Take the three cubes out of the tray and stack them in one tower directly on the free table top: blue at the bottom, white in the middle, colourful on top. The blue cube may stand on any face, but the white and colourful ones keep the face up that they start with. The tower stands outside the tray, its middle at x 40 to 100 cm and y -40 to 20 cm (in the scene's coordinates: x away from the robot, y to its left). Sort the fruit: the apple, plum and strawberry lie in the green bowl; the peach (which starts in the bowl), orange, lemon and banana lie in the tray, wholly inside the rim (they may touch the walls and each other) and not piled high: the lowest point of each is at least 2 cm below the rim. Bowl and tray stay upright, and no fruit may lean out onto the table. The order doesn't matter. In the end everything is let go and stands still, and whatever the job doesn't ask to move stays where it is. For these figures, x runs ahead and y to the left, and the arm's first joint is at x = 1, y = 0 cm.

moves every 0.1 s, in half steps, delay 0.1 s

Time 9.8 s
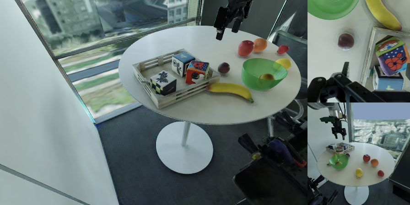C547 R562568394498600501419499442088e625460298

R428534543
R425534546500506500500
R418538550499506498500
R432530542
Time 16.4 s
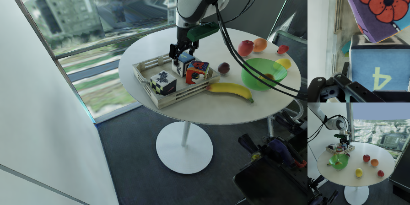C547 R529603411500600500417499444088e599486328

hold
hold
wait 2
R500500500502500499460
R500500500502500499460
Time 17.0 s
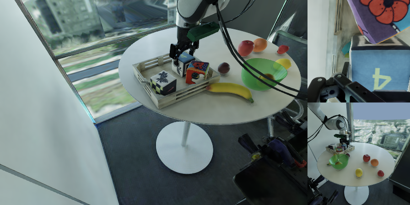C547 R529603411500600500417499444085e599486328

R500500500502500499460
R500500500500500500460
R500502500499500498460
R500502500499500498460
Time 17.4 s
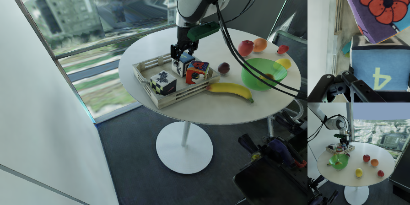C547 R529603411500600500417499444073e599485328

R500502500499500498460
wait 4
R501472502
R501442502
R513398516502502499490
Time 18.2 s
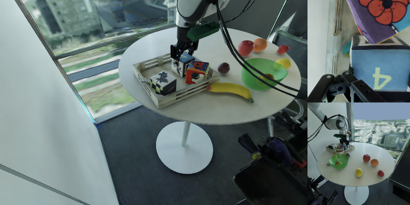C547 R529602411500600499417500444073e599485327

R524362530502504499490
R551358559502508499490
R575372582500510500490
R583414591498510501490
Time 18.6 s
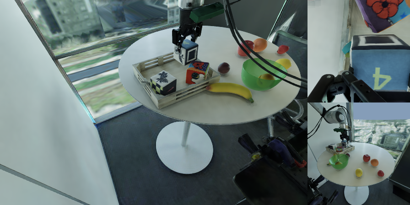C547 R532585415501600500416501446073e603481325

R578454591498508501490
R567480584497506504490
R542494563
R535516563497504504490
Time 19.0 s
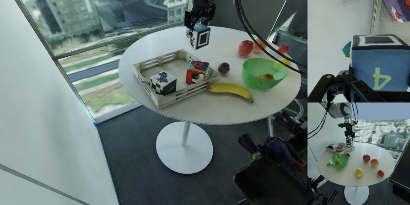C547 R546576427501600501413502451073e607480327

R534530566499506503490
R539542574498506501490
R528534562
R519550556
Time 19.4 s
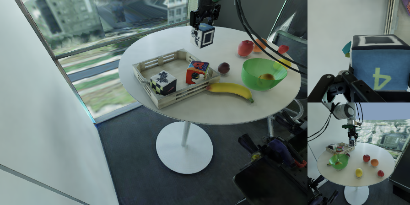C547 R553580434502600500412502453073e608482331

R513566548500502504490
R509576545
R505568543501502506490
R502564540503500505490
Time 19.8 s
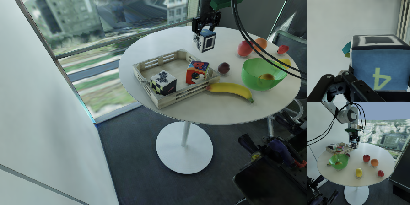C547 R557589438503600499411502455073e608487335

R497554536503500505490
R494546531503500505490
R493538529503500505490
R492532527504500507490
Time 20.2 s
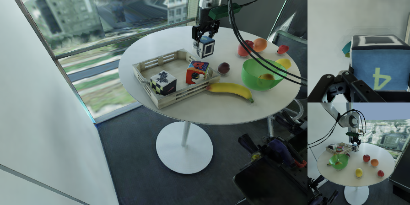C547 R558597439503600498411502455073e607491338

R492522527504500507490
R494518526503500505490
R494518526503500505490
R494520526503498505490
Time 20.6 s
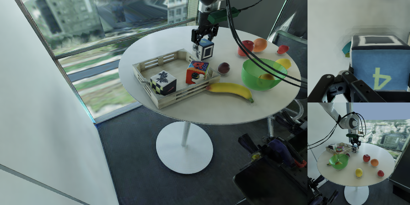C547 R558600439503600498411501455073e606492339

R494522526503498505490
R494522526503500505490
R494516526506500506490
R494510526506500506490
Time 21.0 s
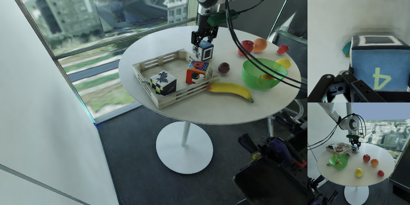C547 R558603439503600498411501455073e606493339

R495506524503500505490
R496504521503500505490
R496504521
R496504521
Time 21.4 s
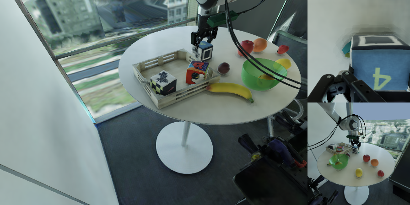C547 R558603440502600499411501455073e606494340

R497504520
R497504515
R496504509
R496502505
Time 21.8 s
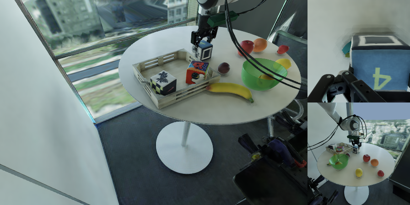C547 R558604442500600500411500455073e606495340

R496500500
hold
R498500497
R498500497
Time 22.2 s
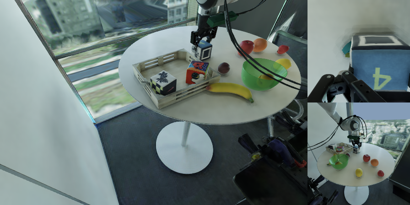C547 R557604443500600500411500455073e606495341

R498500497
R498500497
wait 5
R502500499500500500516
R501500497500500500516
R502500499500500500516
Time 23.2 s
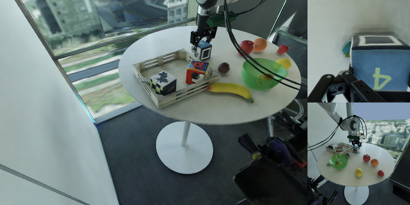C547 R557604443500600500411500455076e606495341

R502500499500500500509
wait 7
R501472497
R501444497
R486416478500496500500
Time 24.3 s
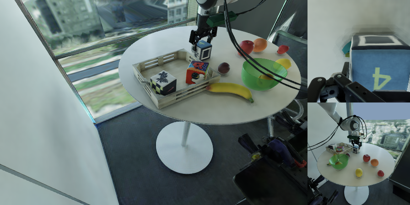C547 R557603443500600500411500455088e606495340

R473394456499494498500
R459408431496492497500
R451432413498490497500
R452458401497490495500
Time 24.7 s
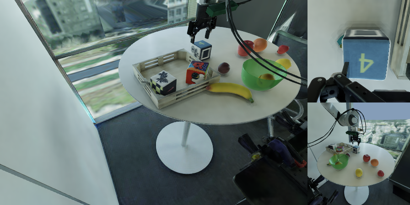C547 R551592440498600501412499452088e606490337

R471478420497494495500
R473488423499496494500
R472490424499496494500
R464492419502496495500
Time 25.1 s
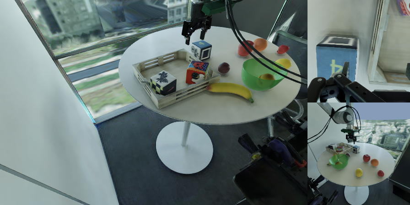C547 R543589428498600499415498447088e605485331

R473490435504498495500
R469488432504498495500
R468488431504496495500
R462488423504496495500
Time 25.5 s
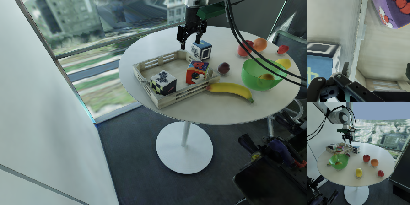C547 R536589419498600498417497444088e603482327

R472488438504498495500
R471488436504498495500
R470488434504496495500
R462488427504496495500
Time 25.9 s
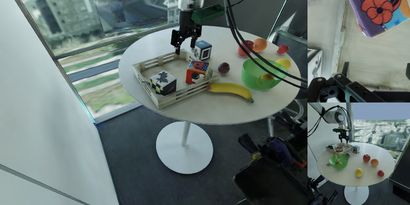C547 R529589409498600498420497441088e602480324

R471490440504498495500
R468490438505498497500
R467490436507496496500
R463490429507496496500
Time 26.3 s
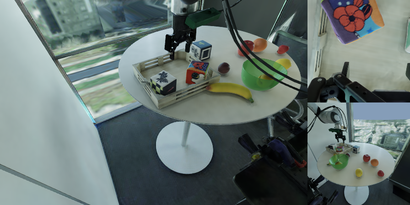C547 R522589400498600497422497438088e601478320

R472488442506498494500
R470488439504498495500
R469488440505496497500
R468488438505496497500
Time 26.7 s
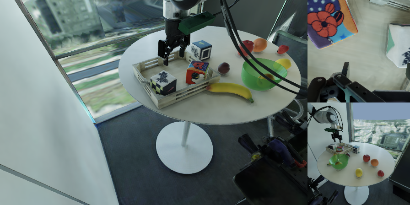C547 R515589390499600497424497435088e599477317

R473490447505498497500
R476490454505498497500
R484490463505500497500
R488490470507500496500
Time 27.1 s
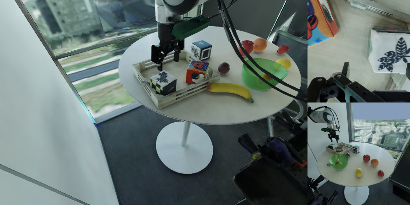C547 R508589381499600497427497432088e598477315

R490490474507500496500
R494490476505502497500
R498490485505502497500
R500490488505502497500
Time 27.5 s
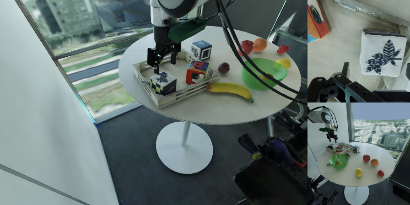C547 R505589377499600497428497431088e597477314

R500490488505502497500
R498490485505502497500
R497490483505502497500
R498490485505504497500
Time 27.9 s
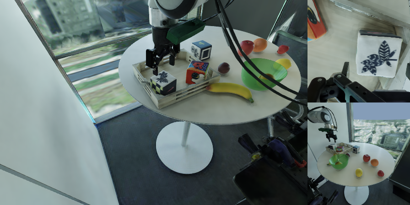C547 R504589376499600497429497430088e596477313

R502490492507504496500
R507490496507504496500
R508490498505504497500
R509490500505504497500
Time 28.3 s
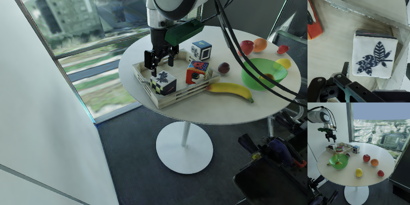C547 R503589374499600497429498430088e596477313

R509490500505504497500
R509490500505504497500
R505492497
R505496497
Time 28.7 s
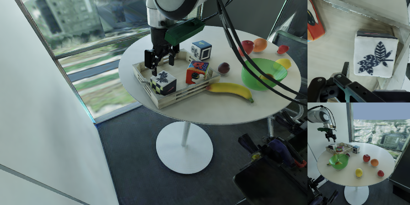C547 R504588374500600499428499431088e596476312

hold
R504502503
R500502504
R498502505
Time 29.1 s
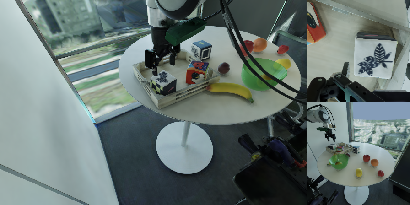C547 R504587374500600500427500432088e597475312

R497502504
hold
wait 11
R492522502498502501500
R489542504498506501500
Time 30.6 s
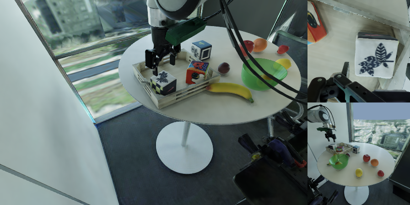C547 R504588374500600500427500432088e596476312

R489556504498508501500
R490558503500508500500
R492548502500508500500
R493538499
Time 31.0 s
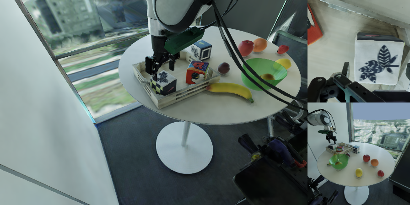C547 R504596375500600500426500433088e594478314

R494526501
R496520500
R497516502
R498516501
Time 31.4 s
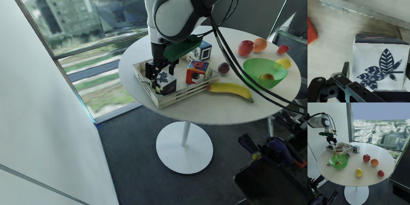C547 R503600375500600500425500433088e592480315

R500516500
R500518500
R501512497
R501508497
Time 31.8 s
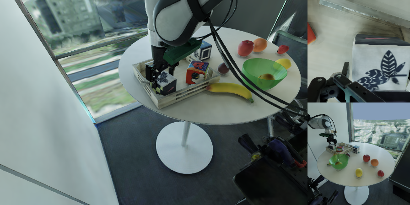C547 R503602375500600500425500433088e592481315

hold
hold
hold
hold
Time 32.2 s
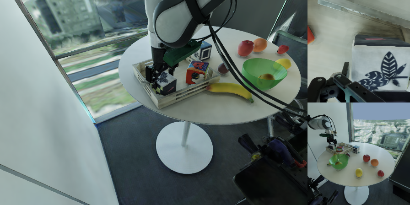C547 R503603375500600500425500434088e591482315

hold
hold
hold
R503498501500500500460
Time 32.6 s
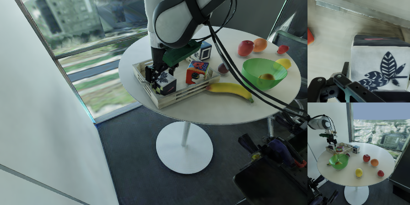C547 R503603374500600500424500435088e591482315

R503498501500500500460
R502498499500500500460
R502498499500500500460
R502498499500500500460
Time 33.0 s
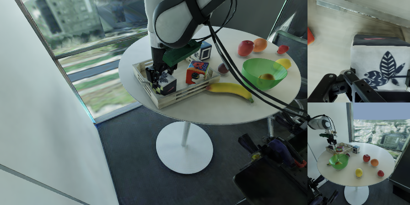C547 R503603375500600500424500435069e591482315

R502498499500500500460
R502498499500500500460
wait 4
R503472501
R504446503
R513420532500502500490
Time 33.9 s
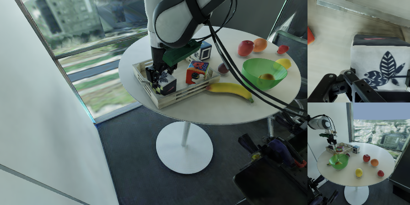C547 R503602375500600500424500435069e592481315

R523402558497506499490
R531416581496508497490
R531436593495508498490
R526460593493506499490
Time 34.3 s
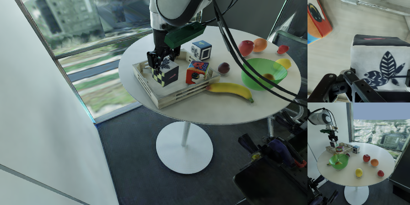C547 R506590383500600503421502438069e595478314

R513482564493502499490
R507490562491500500490
R504496569491500500490
R507496583491502500490
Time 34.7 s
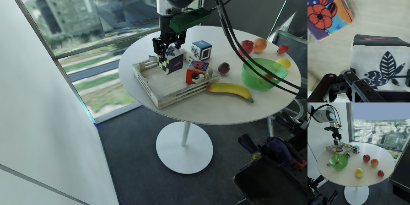C547 R512585394501600504419503442069e597479317

R501498568491500500490
R507498570490500503490
R512496571490500503490
R521492580490502503490
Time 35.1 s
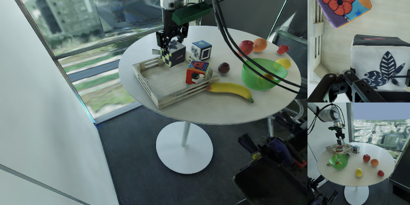C547 R516584406501600504417503444069e597482322

R514494563490500503490
R521494562490500503490
R525496562490500503490
R535494567490502503490
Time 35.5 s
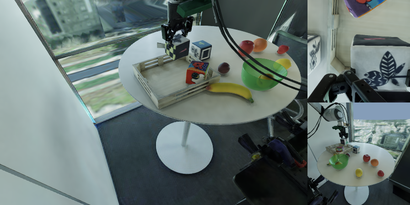C547 R521582415502600504415503447069e598484325

R523496554491500505490
R532496553491500505490
R538494552491500505490
R549492555491502505490
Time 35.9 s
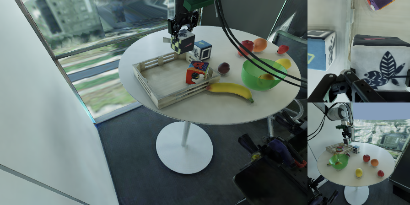C547 R528580423502600503414503450069e600485328

R535494542491500505490
R541494541491500505490
R547494540491500505490
R558492543491502505490
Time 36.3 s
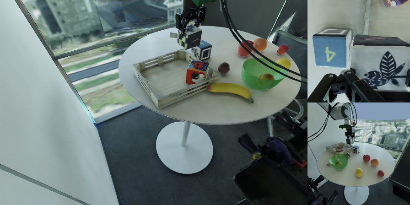C547 R537579430502600503412503453069e602485330

R544494533491500505490
R547494536491500505490
R548494533491500505490
R549494535491500505490
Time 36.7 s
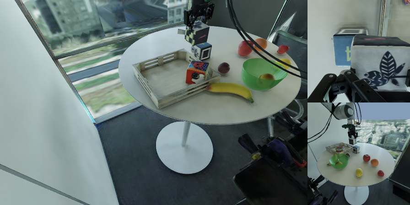C547 R547578436502600503410503456069e605485332

R543494531491498505490
R530506525492498507490
R517518518494496506490
R510526513494496506490
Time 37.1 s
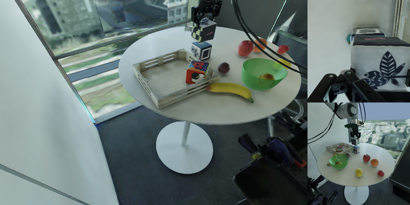C547 R555577441503600503409503458069e608485334

R504528511494494506490
R501526511494494506490
R497526511495494507490
R492526511495494507490
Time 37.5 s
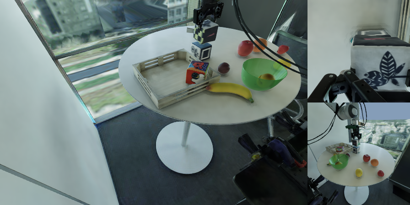C547 R558580442503600501409504458069e608486335

R490528510495494507490
R487530510498496508490
R485526511498496508490
R487520510498496508490
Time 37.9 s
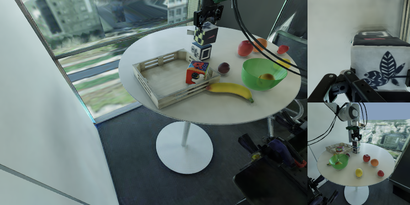C547 R558582442503600501409504458069e608487335

R488514507497496506490
R488510507497496506490
R488508507498496508490
R488508507498496508490
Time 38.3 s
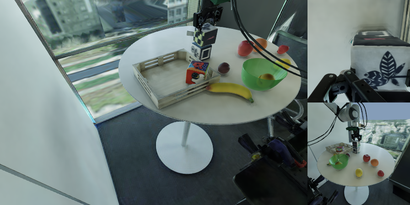C547 R558583442503600501409503458069e608488336

R490508508497496506490
R495506507497496504490
R495504507
R494500506
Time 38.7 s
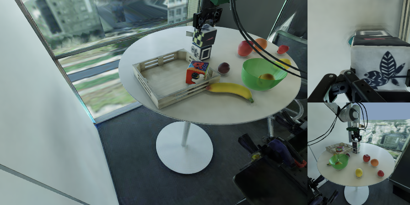C547 R558584442501600500410501457069e608488336

R494500501
R496500497
R498500497
R500498496
